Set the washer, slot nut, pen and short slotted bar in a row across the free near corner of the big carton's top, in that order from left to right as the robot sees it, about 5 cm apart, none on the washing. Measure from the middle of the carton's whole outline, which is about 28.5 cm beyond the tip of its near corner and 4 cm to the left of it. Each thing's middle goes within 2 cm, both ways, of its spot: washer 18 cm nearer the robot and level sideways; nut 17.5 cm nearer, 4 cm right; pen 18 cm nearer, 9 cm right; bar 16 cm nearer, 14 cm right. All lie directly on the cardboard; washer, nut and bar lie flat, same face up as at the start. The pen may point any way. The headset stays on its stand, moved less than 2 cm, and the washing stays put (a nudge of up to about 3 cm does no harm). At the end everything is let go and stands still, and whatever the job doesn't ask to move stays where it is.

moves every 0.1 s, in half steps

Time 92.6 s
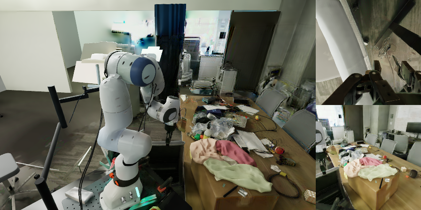C526 R517684466494600499478498403038e472537399

R298496517504388520500
R298498501501392520500
R299498493498396520500
R315498487497406518500
R331498485497416515500
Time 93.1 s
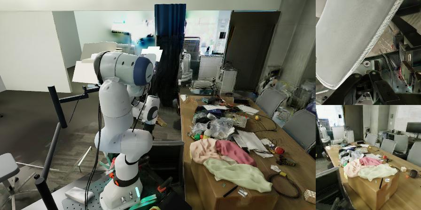C526 R476685467486598490551499414038e468536394

R369498487497434513500
R399498489495450509500
R441496494498470507500
R472494500497486505500
R488494502498494504500
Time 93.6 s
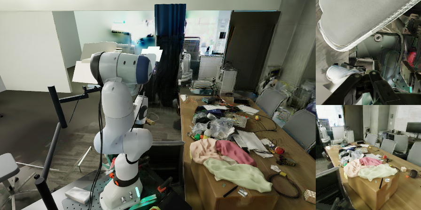C526 R461686465486598485572500431038e467536394

R495494504
R495494504
R495494504
R497494505
R498494507
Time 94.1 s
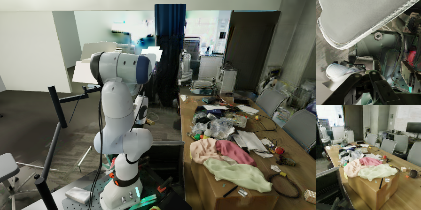C526 R461685464485598484573500432038e467536394

R498496507
R499498506
hold
hold
hold
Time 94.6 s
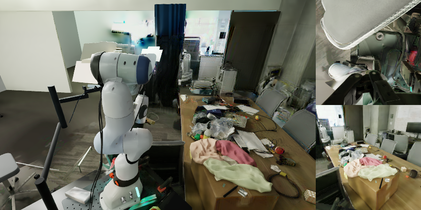C526 R460685465484597484573500431038e467536394

hold
R500516500500492500500
R501532502498484501500
R502552506498472501500
R504570512497464500500
R508582517499460498500
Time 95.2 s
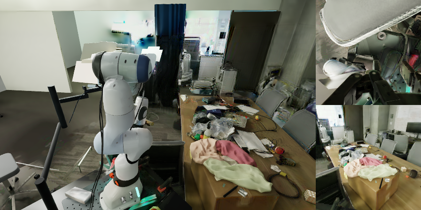C526 R460689465484597481581502442038e466536401

R508590519497458497500
R509590518497462493500
R508570517497472497500
R508566514498472501500
R512558511500478503500
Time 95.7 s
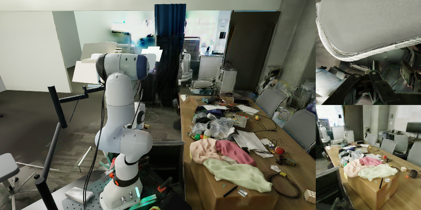C526 R459700466490597476590498457038e464540418

R510556510501482504500e562530568
R505552509501486504500e561530559
R496546508501492504500
R491538508
R488532510
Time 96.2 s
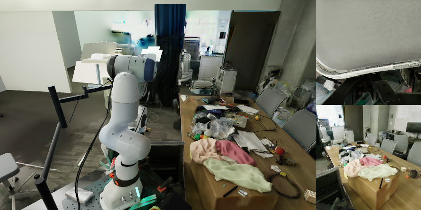C526 R462707466490596474593500463038e471543425

R486526508e540518524
R489522509e542516520
R491518508
R491516508504504502500
R489514509504504502500
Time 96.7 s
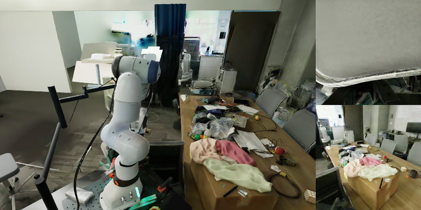C526 R462709465490596473593499463038e475545428

R488512510
R488510510e532512508
R488510510e531510506
R489508506
R493508503
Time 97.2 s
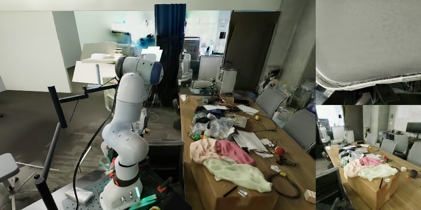C526 R460710466490596475593500462038e479546429

R496504501
hold
hold
hold
R503498500
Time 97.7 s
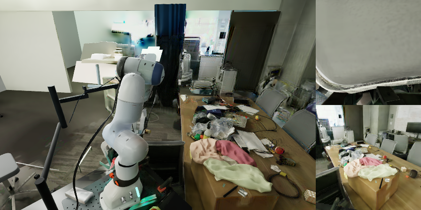C526 R460711467489596475593501462038e480547429

R504498499
R504498499
R503498497
R503498497
R503498497
R503498497
R503498497
R503498497
R503498497
R503498497
R503498497
hold
hold
R502500496
R501500494
R501500494
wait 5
R499500498500500500493
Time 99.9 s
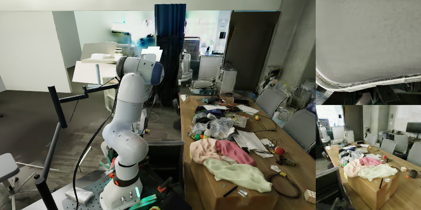C526 R460711466489596475593500462038e479547429

R499500498500500500493
R497502497500500500495
R497502497
R497502497e520504499
R497504500e523506500
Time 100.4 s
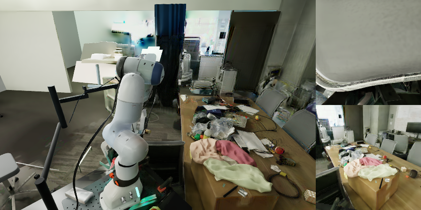C526 R460711466490596475593500463032e480547429

R497504500
R493508501
R488510502
R486510501
R486510501e532514511
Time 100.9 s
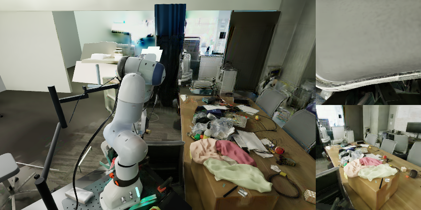C526 R461711465491596475593499463032e481547428

R486512501e534516511
R486514501
R500500500500500500500
R500500500
hold
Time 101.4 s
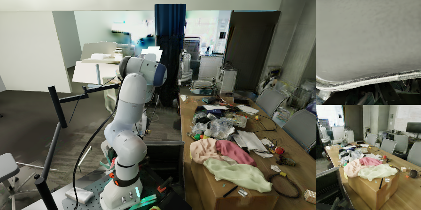C526 R462711465492596475593498463032e483547428

hold
R497500503
R496500501
R496500501500500500468
R496498501500500500468
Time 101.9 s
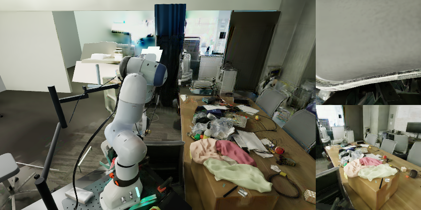C526 R462711465492597475593498463025e483547428

R497500503500500500470
R498500501500500500480
R500500500500500500482
R500500500500500500482e513504497
R500500500500500500482e513504497
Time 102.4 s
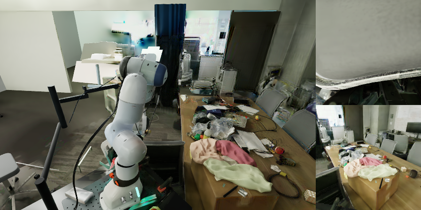C526 R462711465493597475593498463019e483547427

hold
hold
R496502501
R496502501
R497500503
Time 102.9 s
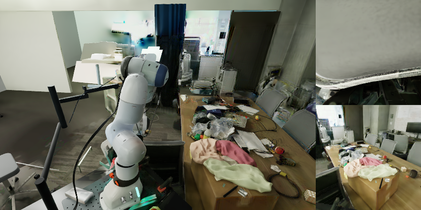C526 R462711465493597475593498463019e484547427

hold
R501500504
R501500504
hold
hold
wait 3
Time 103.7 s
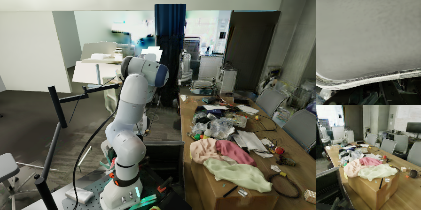C526 R461711465492597475593498463019e485547427

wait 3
R500496500500502500490
R498490501500504500490
R497484503500508500490
R494480502498512501490
R496478501500512500490
R498478501499510498490
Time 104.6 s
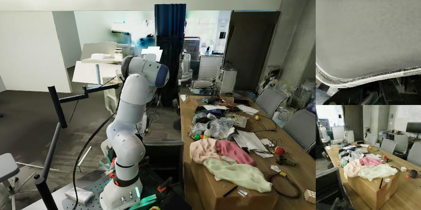C526 R460709466490596475591499459019e485547426

R503482497500506497490
R506484495
R506488495e489488483
R507490492e490490485
R507492492
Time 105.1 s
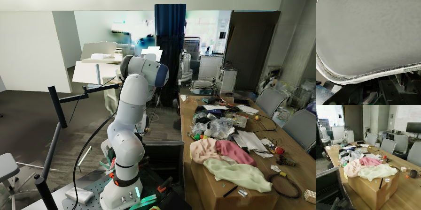C526 R459708467489596476590499457019e485546425

R508494491
R507496492
R505496493
R503496495
R502498499
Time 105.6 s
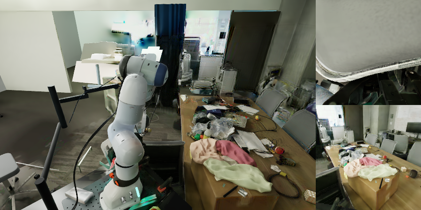C526 R460707466491597476590498457019e484545424

R500498500
hold
hold
hold
hold
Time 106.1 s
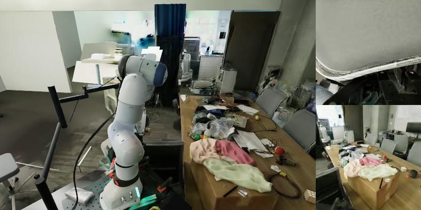C526 R460707466491597476590498457019e483545423

R497494503500504503490
R497488503500506503490
R500476503501512502490
R503466500500514500490
R507460499499516498490
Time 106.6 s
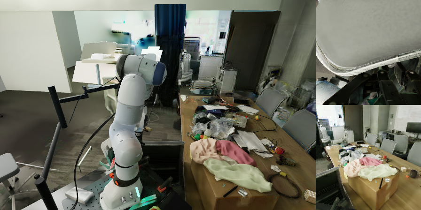C526 R458704467486596477586500449019e481543421

R510458500499514496490
R514470499501508494490e450478466
R514482499e470486478
R513492497
R507498499
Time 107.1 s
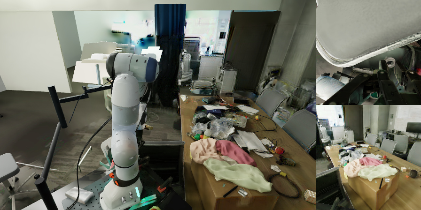C526 R460700466487597477583498444019e473540416

R504498505
R501498507
R499498508
R499498508
R499498508
R501498507
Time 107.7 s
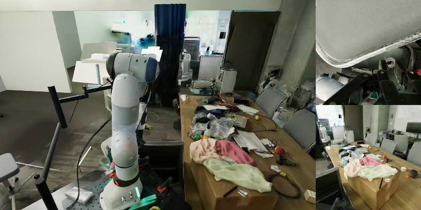C526 R460700466487597478583498444019e474540415

R499498506
hold
hold
hold
hold
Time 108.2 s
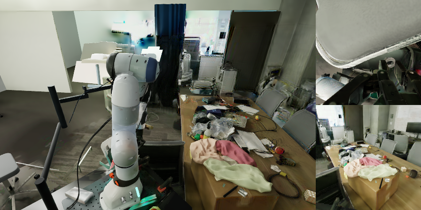C526 R460699467487597478583498445019e474540415

hold
hold
hold
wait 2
R516496497500510500490
R532494495500520500490
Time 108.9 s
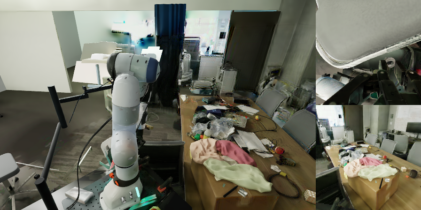C526 R460699467486596478582499443019e473540415

R568486489500544500490
R601478482499562498490
R641472471498582494490
R670468463497596490490
R682466458496606488490
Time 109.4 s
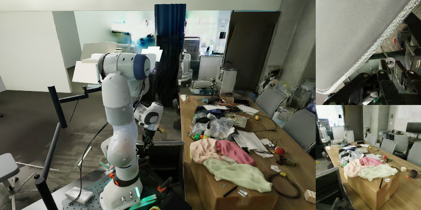C526 R480696464474596486547500412019e465538412

R685464456497612490490e476496483
R677468452498618494490e509496482
R666470454499622498490
R656474454500624500490
R653476454498626501490
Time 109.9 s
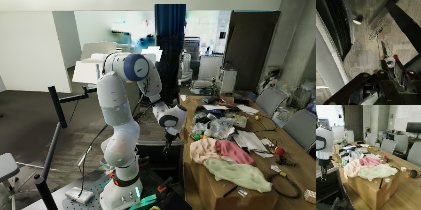C526 R514690453474597504477498403019e467538409

R646482452501626502490
R645486450501626502490
R644494446503626500490
R646498442502626499490
R643504436502626499490
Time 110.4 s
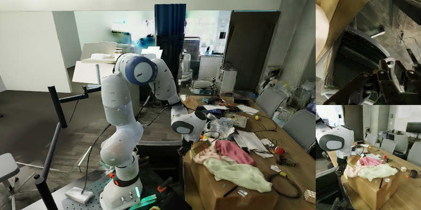C526 R541688441484597520416497446019e476538404

R641508433502626499490
R637512425502628499490
R634514420502628499490
R630518413502626499490
R628522407502626499490
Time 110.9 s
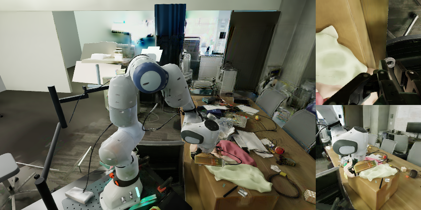C526 R565689425503597525402497522019e488541396

R622534406500622500490
R619546409500618500490
R596570441500590500490e604554483
R577588474502564499490e611564495
R552592504500538497490
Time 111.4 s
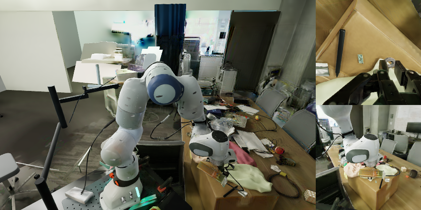C526 R583698410515597519431496572019e503547389

R538586518500522497490
R527566517500514497490
R520546512500510497490
R518528506499510496490
R514520504497508497490
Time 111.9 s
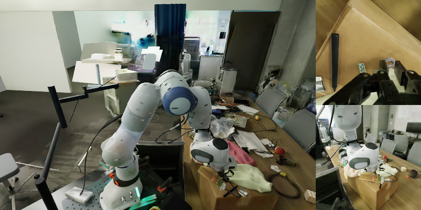C526 R586709412515597520434495575019e514555388

R511514504496508495490
R508512504496506495490
R505508503496506495490
R504504502497506497490
R503502500497506497490
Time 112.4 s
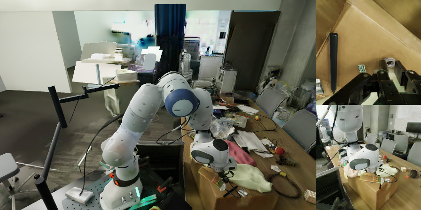C526 R587711413516597520434495575019e516557389

R503500500497506497490
R502498499497506497490
R500498500497506497490
hold
hold
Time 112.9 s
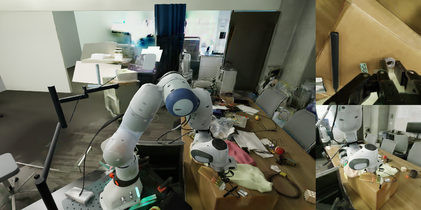C526 R588711413518597518436497577019e517557390

R496500498
R495500497
R495500497
R496500498
hold
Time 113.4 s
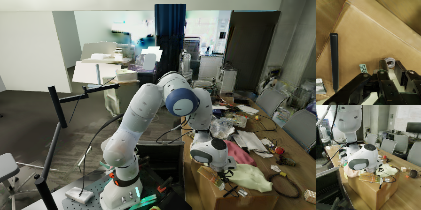C526 R588711413518597518437497577019e517557390

hold
hold
hold
hold
hold
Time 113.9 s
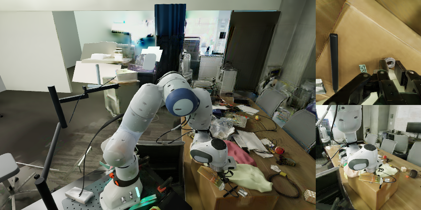C526 R588711413518597518437497577019e517557390

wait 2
R500500500
R500504500
R500506500
R500508500
R502510499
R503512500
R503514500
R503514500
R503514500
R504514502
R504516502
R504518502
R504518502
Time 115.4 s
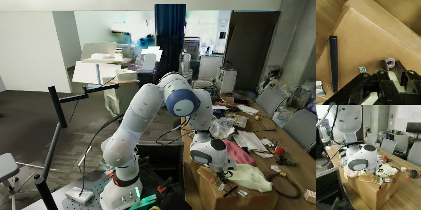C526 R587712413518597517437498578019e517558390

R504520502
R504522502
R504522502
R500500500
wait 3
R500500500500500500514
R500500500500500500509
R500500500500500500509
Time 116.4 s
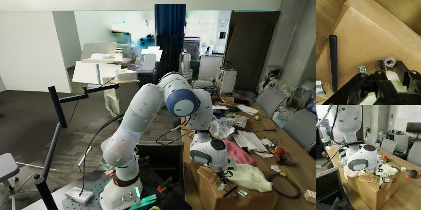C526 R587712413518597517437498577025e517558390

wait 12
R499486498
R497468497
R491436492
R487406487
R475376479501500502540
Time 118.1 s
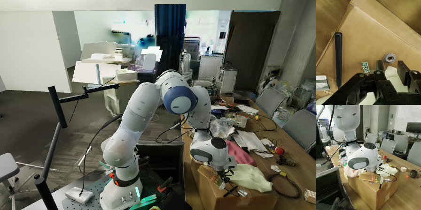C526 R588707411518597517437498577029e513554391

R465358472501500502540
R462372472501500502540
R460390476498502501540
R466428486498500501540
R472458494500500503533
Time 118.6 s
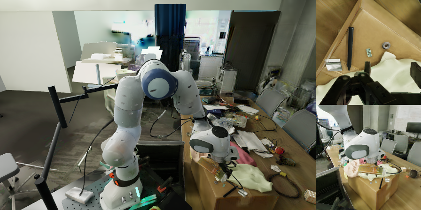C526 R585690407519597517437498578064e497544392

R480478498500500503524
R487488500501500502516
R493490501501500502507
R496488501
R496488501
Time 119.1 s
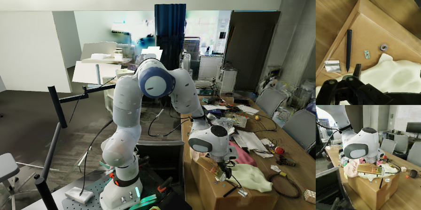C526 R583688407518597517437498577089e494543393

R498488501
R498492501
R498496501
hold
hold
